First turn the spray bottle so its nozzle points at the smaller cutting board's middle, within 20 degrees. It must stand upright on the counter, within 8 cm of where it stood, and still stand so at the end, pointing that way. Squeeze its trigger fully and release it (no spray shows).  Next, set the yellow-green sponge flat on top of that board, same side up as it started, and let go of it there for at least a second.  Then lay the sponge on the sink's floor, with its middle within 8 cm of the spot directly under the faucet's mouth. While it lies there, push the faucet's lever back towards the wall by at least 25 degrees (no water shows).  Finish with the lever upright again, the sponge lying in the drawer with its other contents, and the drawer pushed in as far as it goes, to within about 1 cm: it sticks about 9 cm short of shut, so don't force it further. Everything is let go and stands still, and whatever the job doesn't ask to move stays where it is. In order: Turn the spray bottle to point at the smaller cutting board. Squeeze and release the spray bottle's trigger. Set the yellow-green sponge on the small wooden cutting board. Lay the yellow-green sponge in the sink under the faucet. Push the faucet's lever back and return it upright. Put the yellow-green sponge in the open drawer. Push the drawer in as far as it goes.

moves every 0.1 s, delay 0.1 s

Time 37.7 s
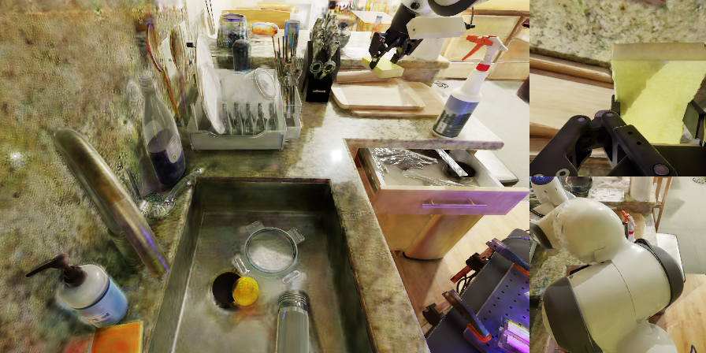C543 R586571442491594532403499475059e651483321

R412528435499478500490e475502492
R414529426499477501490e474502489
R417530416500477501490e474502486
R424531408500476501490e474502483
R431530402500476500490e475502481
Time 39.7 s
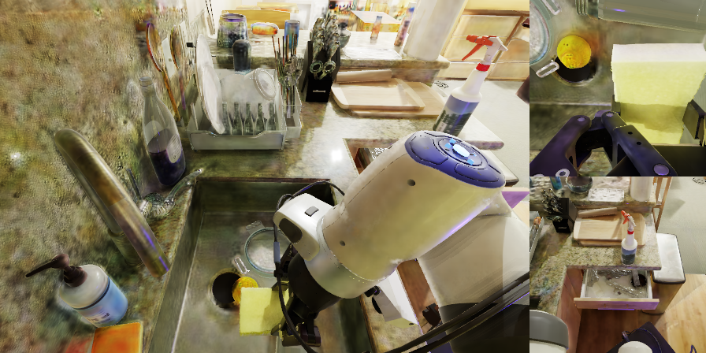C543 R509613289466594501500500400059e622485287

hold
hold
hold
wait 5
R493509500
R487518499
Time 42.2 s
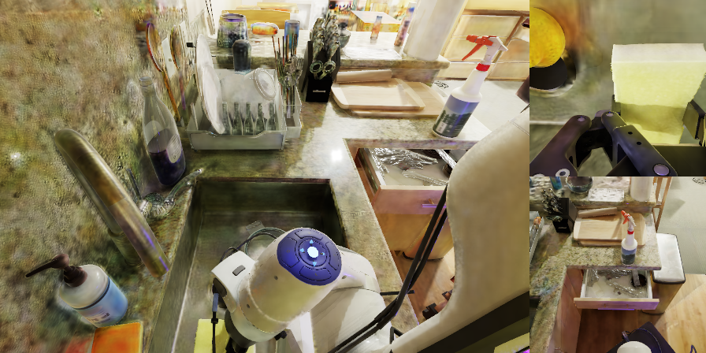C543 R485648288466594501500501400059e594515286

R491523500
R495513500
R496510500
R497510500
R496514500
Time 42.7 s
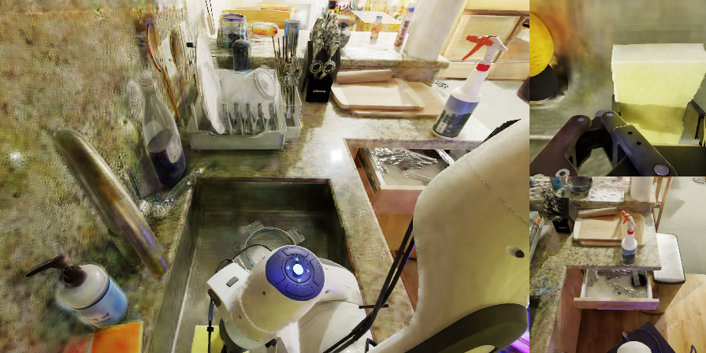C543 R483657288466594501500501400059e590523286

R496512500
R497507500
R499505500
R499506500
R498507501
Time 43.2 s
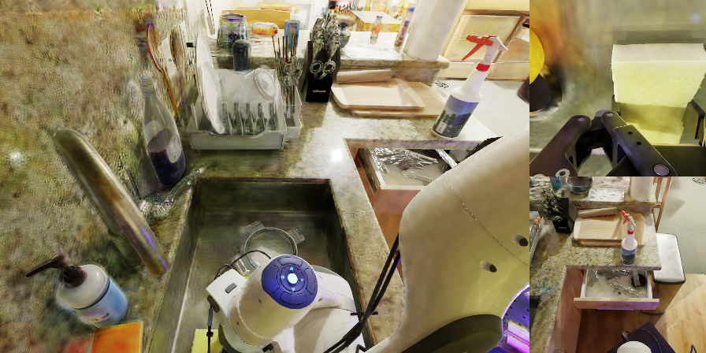C543 R482662288466594501500501400059e588527286

R498507501
R499504500499500500529
R499501500499500500529
R499500500499500500529
R500500500500500500522
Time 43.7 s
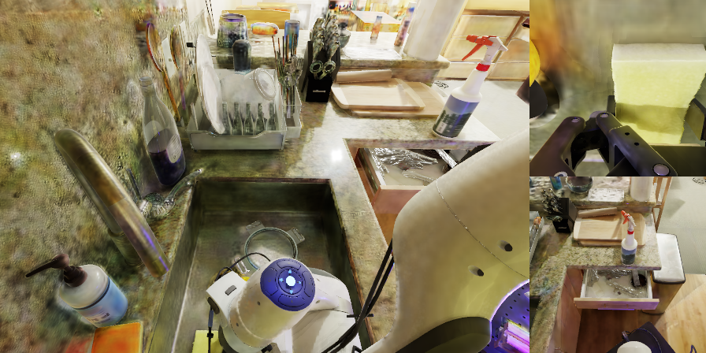C543 R481665288466594501499500400071e587530287

R500500499500500500513
hold
hold
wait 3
R503476501
R506452502500500501500
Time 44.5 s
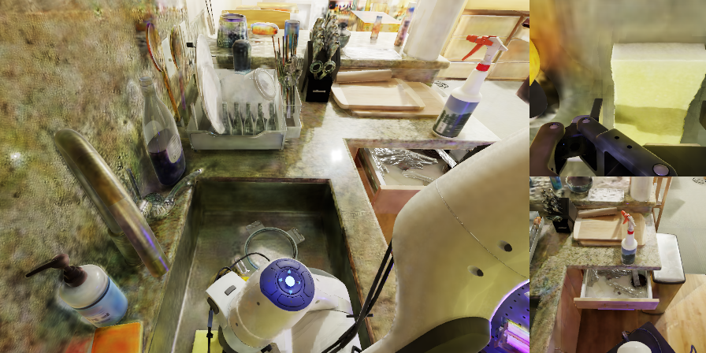C543 R481664288466594501500500400088e588528287

R509438510500500506460
R510444517500500510460
R507454523500500515460
R505454524499499516464
R502450524500499516474
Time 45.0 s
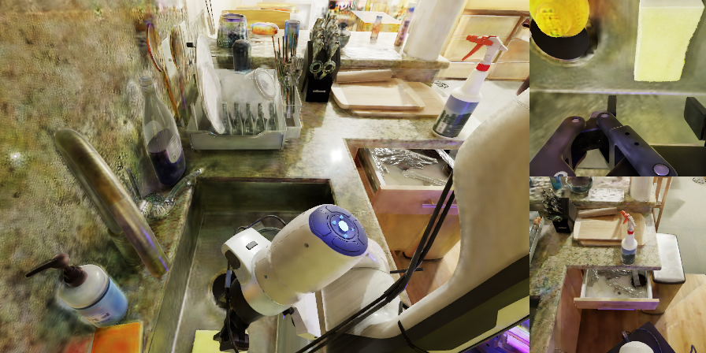C543 R483635296450587501499501400061e598509292

R500450527500499516483
R493455528500500516493
R487458530499500516500
R483468529500500512500
R481475523500499510500
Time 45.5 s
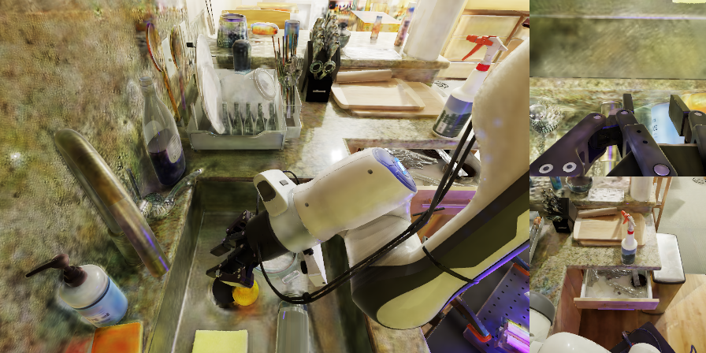C543 R479611312427569502498500400039e606502305

R480483517500499508500
R482487517500500507500
R482489517500500506500
R480488515500500506500
R480489517499500506500
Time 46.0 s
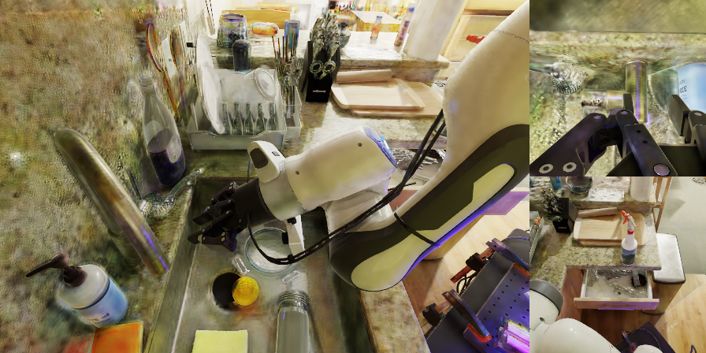C543 R470602322419558502498501400039e605506313

R480490518500500506500
R480490517500500506500
R479490517500500506500
R479489517500499506500
R480489519500500506500
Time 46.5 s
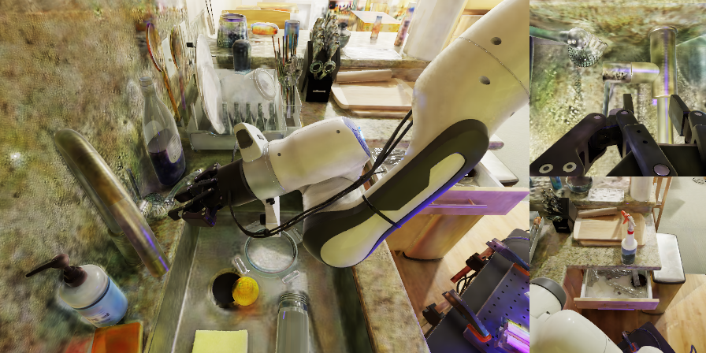C543 R459596332413549503497500400039e603514320

R481490516500500505500
R483492511500500504500
R487494509500499504500
R494497507
R495498505
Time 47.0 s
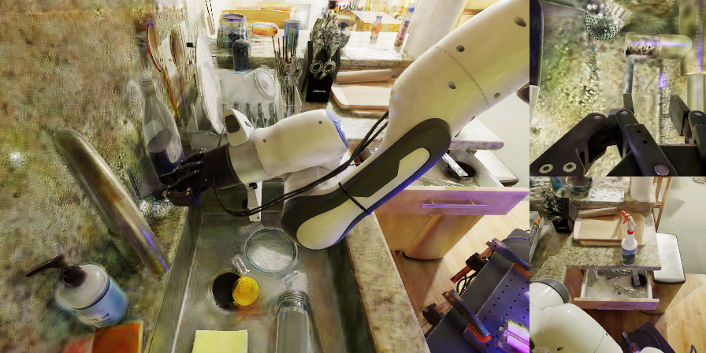C543 R452592339409542503497500400039e601522325

R493496503500500502500
R492495504
R494498505
R495498505500500502500
R495497505
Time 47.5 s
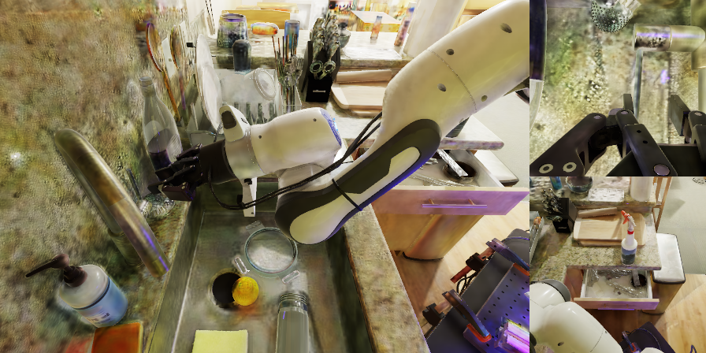C543 R449590342408540503496500400039e601525327

R494498504
R496498502
R498499501
hold
hold
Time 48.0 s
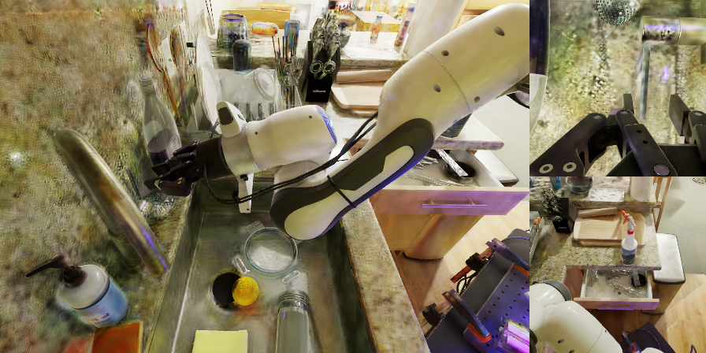C543 R447589343408539504496500400039e601527328

hold
hold
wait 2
R490503500500500507484
R480507501500501513484
R473514501501501515487
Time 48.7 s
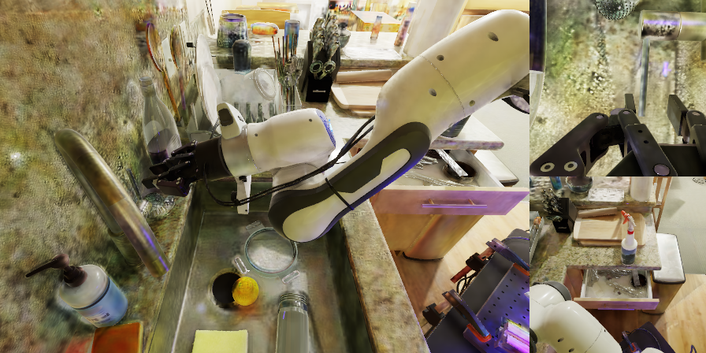C543 R445589343406533503496500400032e600531328

R472512500501501514500
R478500502501501509500
R486499503501501504500
R493498499
R497498498
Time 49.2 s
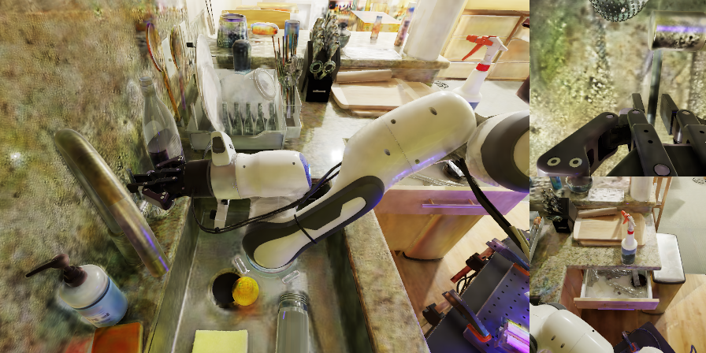C543 R436594344402517505495501400023e593555325

R500500499499499500476
R500501499499499500476
R500500500500500499479
R499500499500500499489
R499500500500500499490
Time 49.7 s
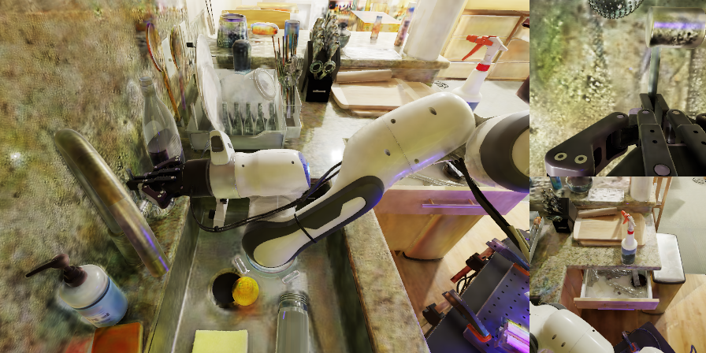C543 R436593343402517505495500400009e593556325

R499500500501500500490
R500500500501500500490
hold
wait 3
R495501500499500493490
R490502500499500485490
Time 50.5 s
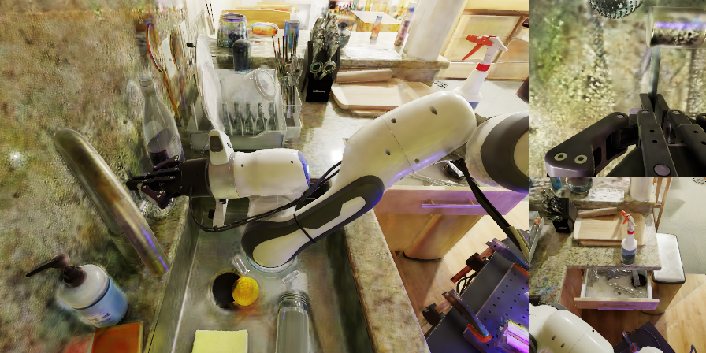C543 R435593344402518505495500400009e593555325

R487504500499500480490
R489504500499500481490
R495503500499500491490
R495504500499500491490
R495504500499500491490
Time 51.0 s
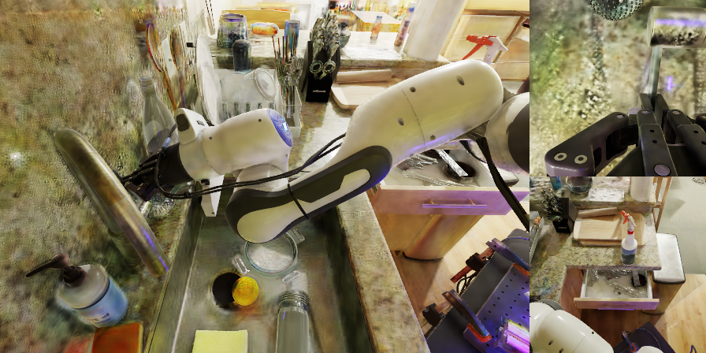C543 R430595344410544504495501400009e592546322

R493506500499500487490
R494506500499501488490
R494506500499501489490
R494507500499500489490
R495506500499500493490
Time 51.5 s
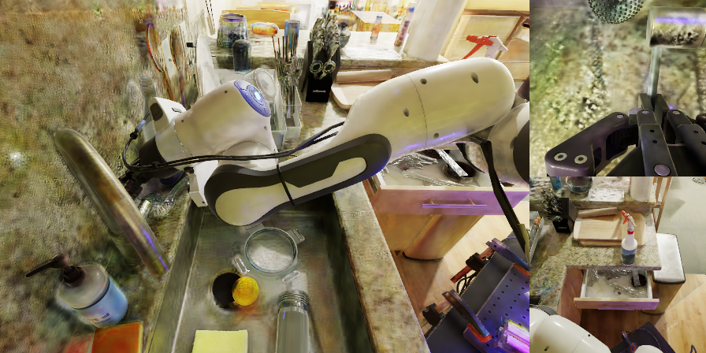C543 R428596344421561504495501400009e590548318

R498504500
R500503500
R501503500
R501503500
R501503500
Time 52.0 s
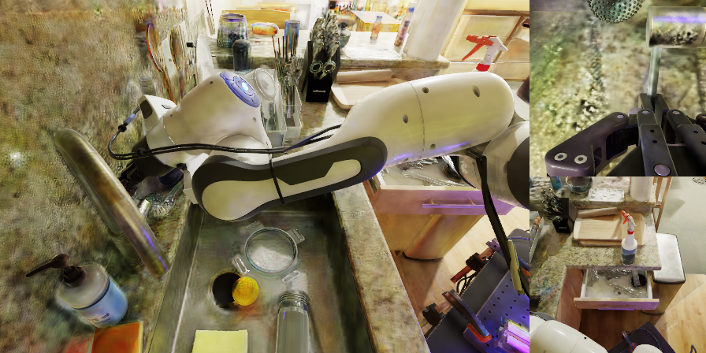C543 R426597344423564504495501400009e588552314

R501503500
R501503500
R501503500
R501503500
R501503500
R501503500
R501503500
R501503500
R505500500500500508490
R509496500501500516490
R513494500501500521491
R513494500501500519491
R510495500501500516490
R509496500502499514490
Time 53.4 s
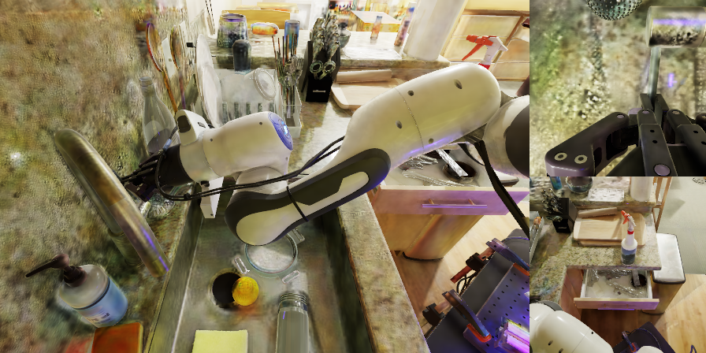C543 R431594344408539505495499400009e592548323

R508496500502499511491
R504497500501500506490
R504497500501500507490
R505497500501500509490
R507497500501500512490
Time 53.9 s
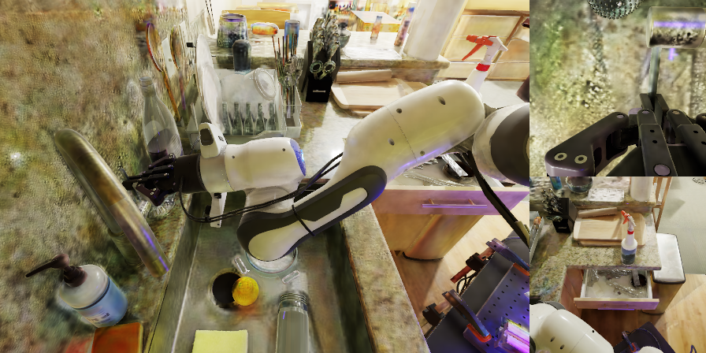C543 R434594344403523505495500400009e593552325

R505497500501500509490
R501497500501500503490
R499498500
R499498500
R499498500
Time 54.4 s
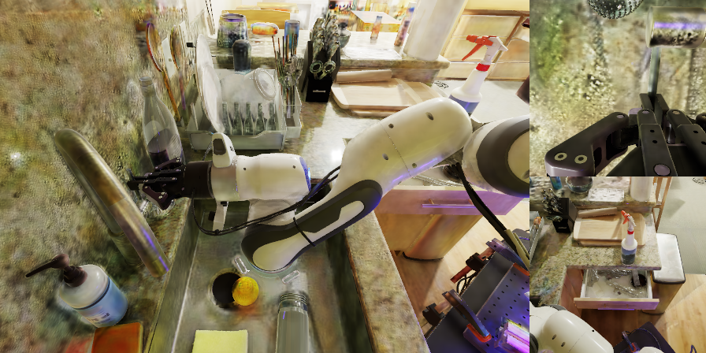C543 R436593343401514505495500400009e593558325

R499498500
R499498500
R499498500
R499498500
R500498500
R500498500
R500498500
R500498500
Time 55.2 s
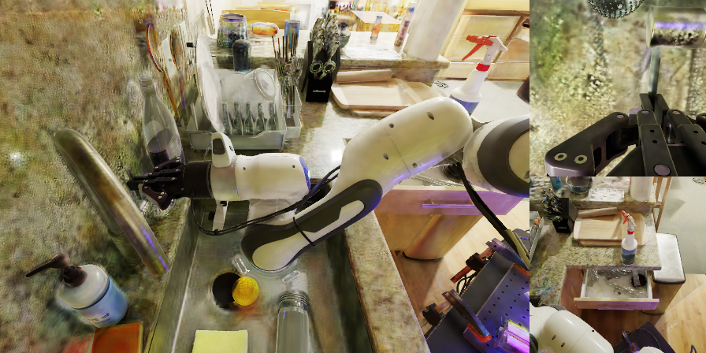C543 R436593343401514505495500400009e593558325

R500498500
R500498500500500501517
R500498500500500501517
R500498500500500501516
R500507500499499499508
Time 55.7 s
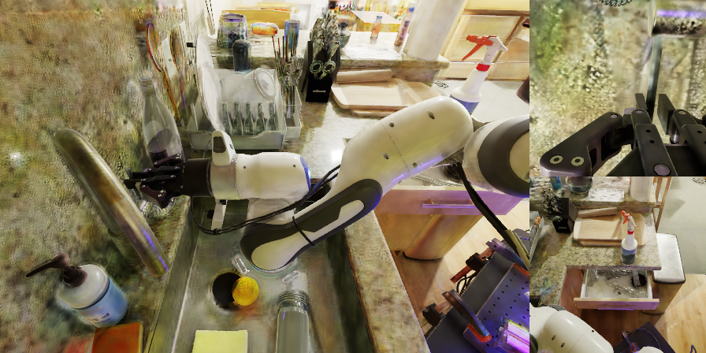C543 R436591343401512505495501400022e593558325

R501504501
R501502501
hold
hold
hold
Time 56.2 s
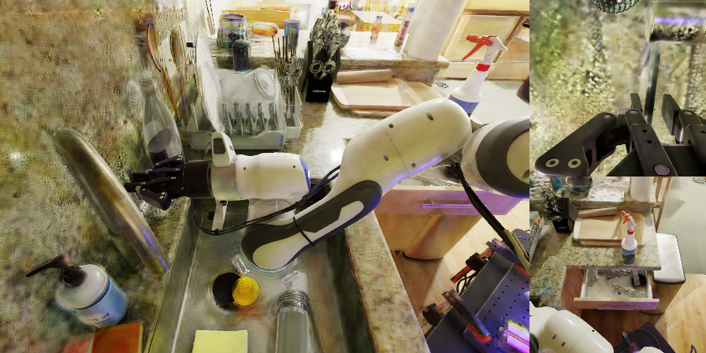C543 R436593343401513505495500400026e593559325

R500501502
hold
R511496499499500492500
R522492499499500484500
R531489498500500479500e518407507
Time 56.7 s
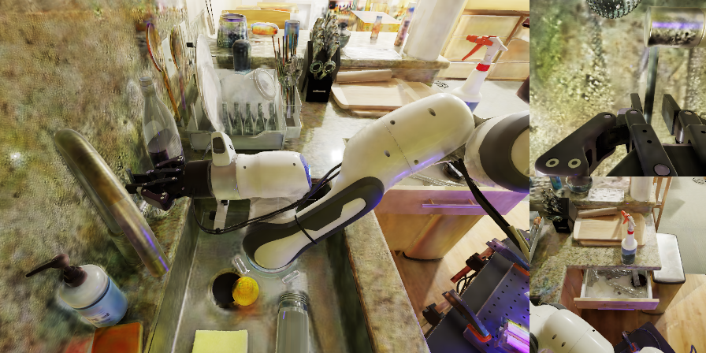C543 R436593343401515504495500400026e593556325

R532491497499500480500
R527505489499500485540
R525511487499500487540
R522512485500500489540
R519512484500500491540
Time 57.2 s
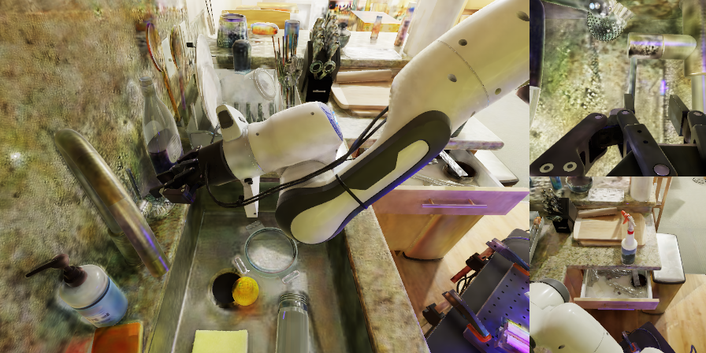C543 R452592339412547503496500400043e602520325

R517514483500501493540
R518516484500500493532
R518512485500500493523
R518512485500500492514
R518513484500500492505
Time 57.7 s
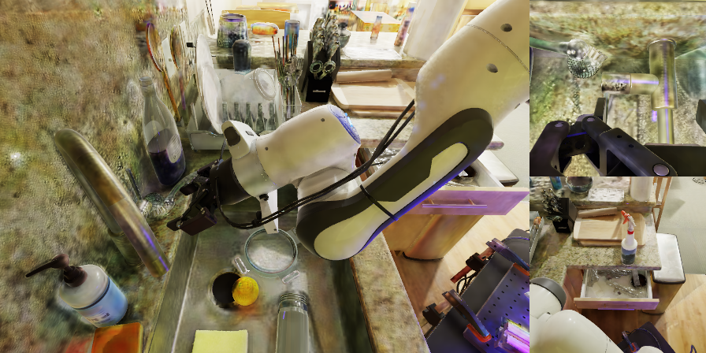C543 R461599330420559503497501400086e604511318

R517514482500500492500
R518514485500500493500
R518513486500501493500
R517514484500500493500
R516514484500500492500
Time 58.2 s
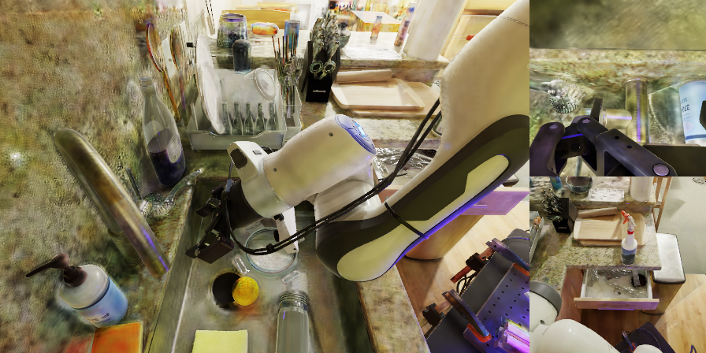C543 R469607322428569502498500400088e605506312

R515515485499500492500
R515516486500501493500
R514517485500500493500
R513518483500500493500
R511518485500500492500
